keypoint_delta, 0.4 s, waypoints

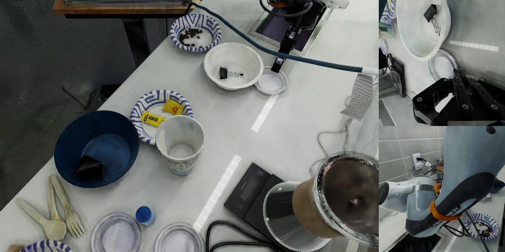R 243 522 450, -34 73 -59, 36 68 64, 7. Camera 540, 0 89 46, 100 0 0

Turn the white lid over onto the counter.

R508496501503503505498494496
